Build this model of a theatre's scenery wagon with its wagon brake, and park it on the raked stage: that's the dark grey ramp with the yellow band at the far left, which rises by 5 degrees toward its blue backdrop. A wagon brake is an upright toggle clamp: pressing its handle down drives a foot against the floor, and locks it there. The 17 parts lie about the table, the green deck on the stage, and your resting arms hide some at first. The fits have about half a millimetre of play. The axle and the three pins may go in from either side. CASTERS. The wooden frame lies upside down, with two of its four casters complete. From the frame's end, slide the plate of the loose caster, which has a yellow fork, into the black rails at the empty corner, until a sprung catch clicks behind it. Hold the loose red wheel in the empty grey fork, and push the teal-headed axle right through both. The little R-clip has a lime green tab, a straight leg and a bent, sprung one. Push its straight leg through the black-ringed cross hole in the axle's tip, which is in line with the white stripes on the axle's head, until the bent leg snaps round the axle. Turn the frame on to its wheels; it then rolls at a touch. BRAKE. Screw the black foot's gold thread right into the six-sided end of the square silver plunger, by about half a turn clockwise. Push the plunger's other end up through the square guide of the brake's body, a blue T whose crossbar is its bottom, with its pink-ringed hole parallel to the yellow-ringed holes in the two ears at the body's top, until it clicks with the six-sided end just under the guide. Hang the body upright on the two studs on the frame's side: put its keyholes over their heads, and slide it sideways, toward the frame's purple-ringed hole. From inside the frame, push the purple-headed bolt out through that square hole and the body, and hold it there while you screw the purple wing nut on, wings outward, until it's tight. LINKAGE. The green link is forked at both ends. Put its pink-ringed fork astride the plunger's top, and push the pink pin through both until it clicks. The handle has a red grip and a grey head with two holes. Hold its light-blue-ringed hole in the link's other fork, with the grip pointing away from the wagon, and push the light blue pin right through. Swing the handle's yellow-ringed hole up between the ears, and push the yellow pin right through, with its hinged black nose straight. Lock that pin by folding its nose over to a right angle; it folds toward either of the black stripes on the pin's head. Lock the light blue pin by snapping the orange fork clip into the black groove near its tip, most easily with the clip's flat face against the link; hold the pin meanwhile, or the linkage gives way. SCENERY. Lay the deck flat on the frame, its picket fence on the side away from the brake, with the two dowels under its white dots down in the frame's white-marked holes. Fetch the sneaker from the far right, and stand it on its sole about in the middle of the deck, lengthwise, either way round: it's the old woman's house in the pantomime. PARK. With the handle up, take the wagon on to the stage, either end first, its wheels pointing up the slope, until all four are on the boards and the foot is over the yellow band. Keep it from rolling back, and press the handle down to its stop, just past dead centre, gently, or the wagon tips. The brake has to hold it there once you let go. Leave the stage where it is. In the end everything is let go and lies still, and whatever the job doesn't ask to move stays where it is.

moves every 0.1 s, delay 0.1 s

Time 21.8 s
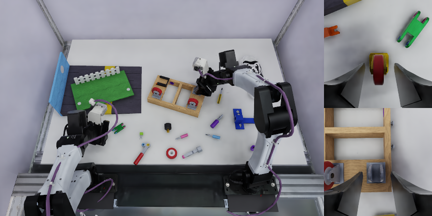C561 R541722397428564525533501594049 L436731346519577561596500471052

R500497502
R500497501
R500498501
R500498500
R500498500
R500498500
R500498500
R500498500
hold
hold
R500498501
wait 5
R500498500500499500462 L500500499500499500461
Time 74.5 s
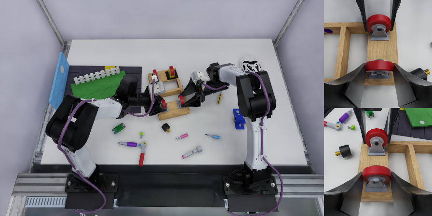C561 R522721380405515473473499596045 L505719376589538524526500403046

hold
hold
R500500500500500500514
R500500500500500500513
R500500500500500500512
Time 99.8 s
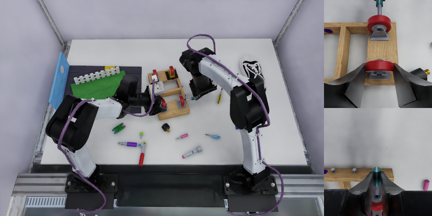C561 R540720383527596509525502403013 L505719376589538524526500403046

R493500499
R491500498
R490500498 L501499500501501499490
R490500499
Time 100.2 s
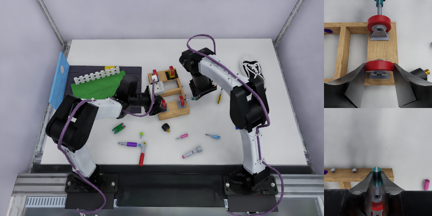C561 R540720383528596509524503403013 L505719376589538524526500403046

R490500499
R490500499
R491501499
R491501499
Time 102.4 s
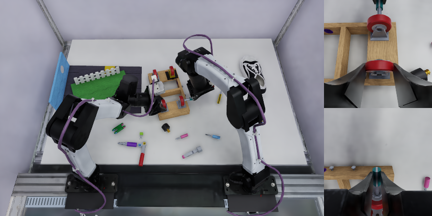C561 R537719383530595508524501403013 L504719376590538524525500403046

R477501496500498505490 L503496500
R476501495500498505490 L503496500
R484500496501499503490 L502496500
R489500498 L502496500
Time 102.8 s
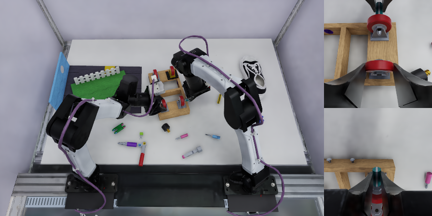C561 R533720382528596509526501403013 L505719376590537523525501403046

R488500498 L502496500
R488500498 L502496500
R489500498 L502496500
R489500498 L502496500
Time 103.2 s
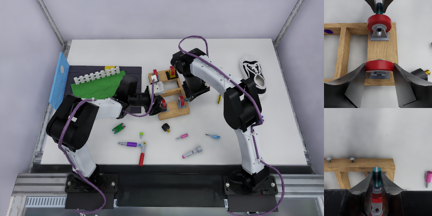C561 R533720381528596508525501403013 L505719376590537523525501403046

R489500498 L502496500
R492500499 L501497500500500500490
R494500499500499501490 L500498500
R496500500 L500499500
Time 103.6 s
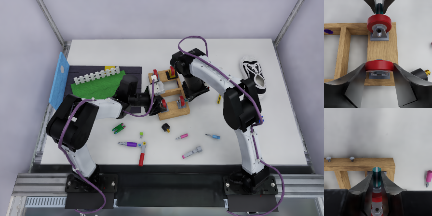C561 R532720381528596509525501403013 L505719376590537523525501403046

R498500500500499500490 L499500500499499501490
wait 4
R500500500
R500501499 L499501500500500500490
R500501499500500500517 L499501500500500500519
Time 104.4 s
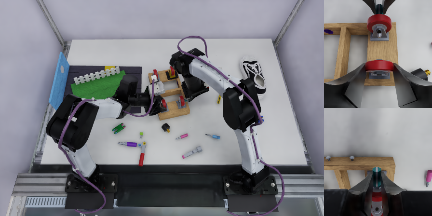C561 R532720381528596509525501403013 L505719376590537523525501403046

R500501499500500500517 L500501500500500500519
R501499500500500500516 L498500500500500500517
R508497503 L494503499
R519486507502501497500 L482497496497498502500
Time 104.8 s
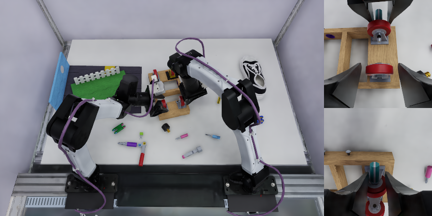C561 R529720379525596507526500404029 L506717376591535523523503403064

R525476508502501497500 L471490494497498503500
R531471509502495498500 L465490489493495506486
R536468509502488497500 L461498485487491511486
R538471508502481497500 L468516480479487515489
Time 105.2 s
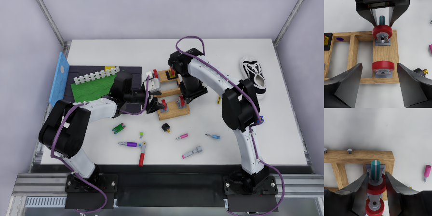C561 R530719380525597507529499404030 L501709376591532525525506403056

R537471506503476497500 L473530478474484519500
R534473505504473498506 L475535482472481521492
R533478505504472497506 L476533484472479522492
R533482507504472497500 L477527485473478522494
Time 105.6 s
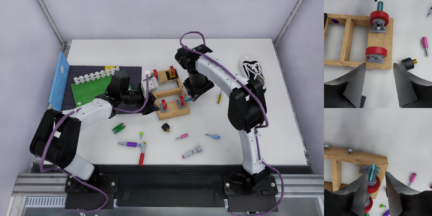C561 R535714380522597511549499413033 L497710372585545528533495406046

R532483509505471497500 L476524485474477523500
R532483508505471498500 L474524484474476523500
R531482509505471498500 L473524483474476523500
R530481509506471499500 L471525481474476524500
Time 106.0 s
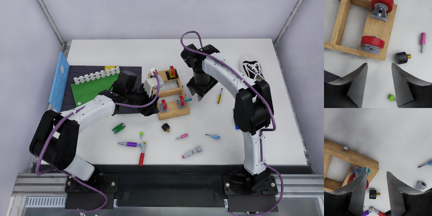C561 R540713380518597515571498430035 L496713369573562529548484414043

R530481509506471499500 L471525481474476524500
R530482508506471499500 L471526480474476524500
R530482509506472499500 L470529479473476525500
R529483509506472498500 L468531478472477526500
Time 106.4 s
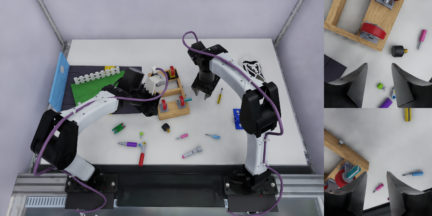C561 R544711381511598519588500453035 L494713366559575529563478426043

R529483508506472498500 L468529477472477526500
R529483507506471498500 L468527476473477526500
R529483507506471499500 L468525475473477526500
R530482508506471499500 L468524473474478526500
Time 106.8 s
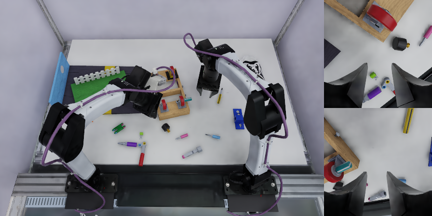C561 R548710381504598521598501479035 L491717364544588521578475442043

R529482508506472499500 L467522473474478527500
R529483507506472499500 L467521473474479527500
R528483506506471499500 L467519472474479527500
R528483506506471499500 L467518472474479527500
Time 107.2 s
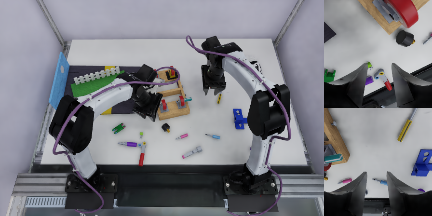C561 R553708382496598520600503506035 L489721361528595509589477460043

R528483506507471499500 L466516470474479527500
R524485505507480499500 L469512473479484523500
R524484504506481499500 L469510473480486523500
R523484503506483499500 L469509475481487522500
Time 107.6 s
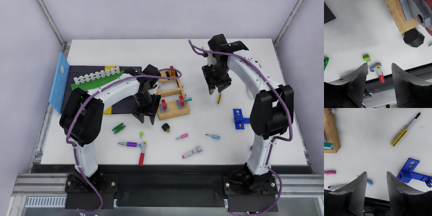C561 R557707383489598519594504533035 L486724357516599496596484479043

R523484503506483499500 L470508476481487522500
R524483503506483499500 L472508478484490520500
R524482503506482499500 L473506480487493517500
R524482503506482499500 L475503483489495515500
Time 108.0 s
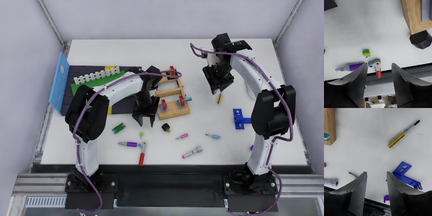C561 R559707384485597517588505548035 L485726355510599488598489487043

R522481503506488499500 L476502485491496514500
R518481504506493499500 L476503486491497513500
R515481504506497499500 L476504485491497513500
R514481505507500499500 L478503486492498512500
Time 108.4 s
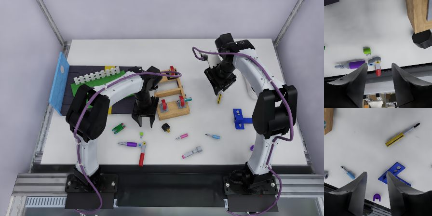C561 R561707383483598514580506560035 L484726354506599485599492489043

R514482505507501499500 L482501487493498509500
R514483505507502499500 L487498490495499506500
R513484505506502499500 L491497493496499504500
R510487504505502499500 L495498495497500502500
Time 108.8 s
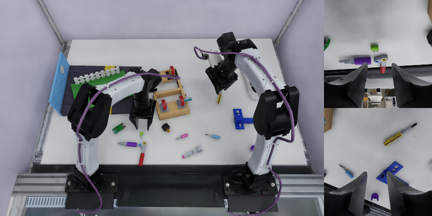C561 R563705384482597516580505560035 L480727352500598481600498491043

R506494503503501499500 L498499497
R503500502
R501502501
R501503501 L502501501
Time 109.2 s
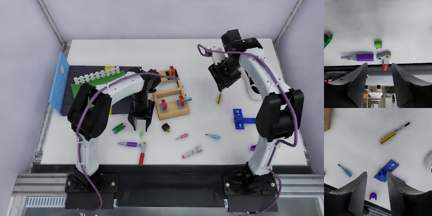C561 R564702384482596520580503559035 L479726350498598478600500491043

R500502501
R500502501
R499502501
R499502501
R499502501
R499502501
R499502501
R500502501
R500502501
R499502501
R500502500
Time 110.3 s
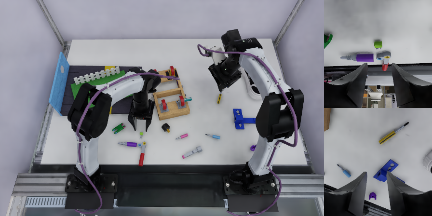C561 R565702384483596520580502559035 L479726350498598479600500491043

R500502500
R500502500
R500502500
R500502499
R500502499 L498508499500496500500
L497515498500493500500
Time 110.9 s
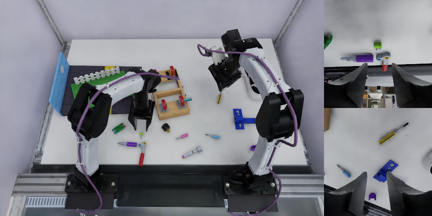C561 R565702385482596520580502559035 L479726351498598479600500491043

L496519497500492500500
L495521495498492501500
L497519495498493501500
L499517496499493501500
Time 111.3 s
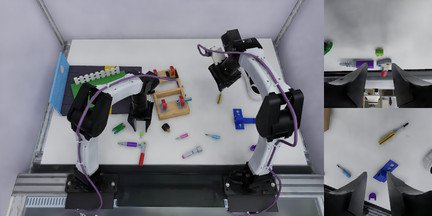C561 R565702385482596520580502559035 L478730351499598480600500495043

L499515494498494501500
L498513494498495501500
L498513494498496501500
L498514493498496501500
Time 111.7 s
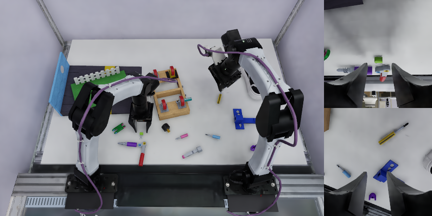C561 R565702385482596520580502559035 L479734352500598481600500497043

L497513493497497501500
L497510493497497501500
L497507493497497501500
L497505493498497501500
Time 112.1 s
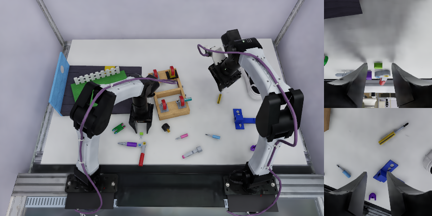C561 R565702385482596520580502559035 L479736352500598481600500498043

L497504492498497501500
L497504492497497501500
L496503492497497501500
L497502493498498501500
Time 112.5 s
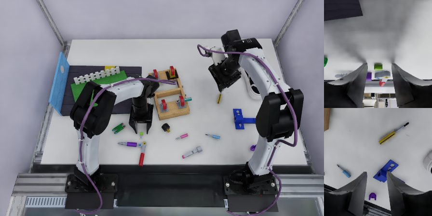C561 R565702384483596520580502559035 L479737352500598481600500499043

L498501495
L500500497
L500500497
L499500498
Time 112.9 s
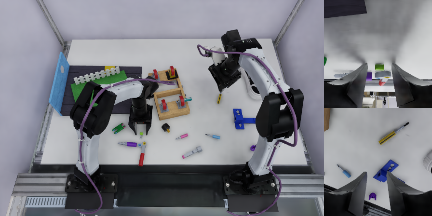C561 R565702384483596520580502559035 L478737351500598479600500500043

L499500498
hold
hold
L499500499500500500464
L499500499500500500464
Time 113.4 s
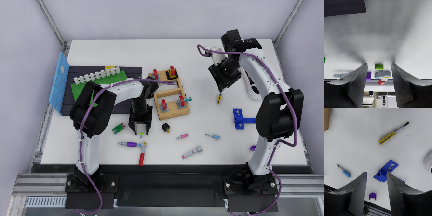C561 R565702384483596520580502559035 L478738350500598478600500501037

L499500500501501501475
L499498502501501501492
L498498502502501501492
L498498502501501501492
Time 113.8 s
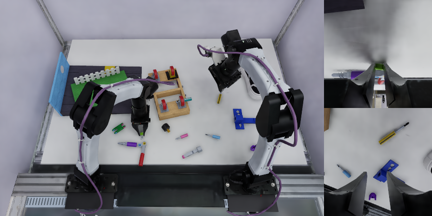C561 R565702384483596520580502559035 L479737349501597477600499501015

L499498502
L499498502
L499498502
L499498502
L499498502
L499498502
L499498502
L499498502
L499498502
L500498502
L501498502
L502498502
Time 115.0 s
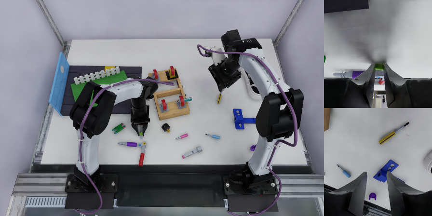C561 R565702384483596520580502559035 L478737350499598478600501501015

L502498502
L502498501
L501499499
L501499498
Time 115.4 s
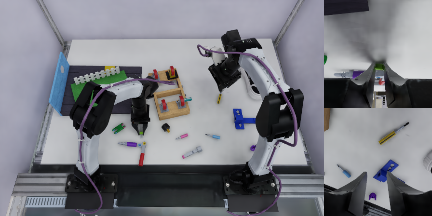C561 R565702384483596520580502559035 L478737350499598479600501501015

hold
L501485499501501499490
L502471500
L508458505506506494490
L514449511512510490490
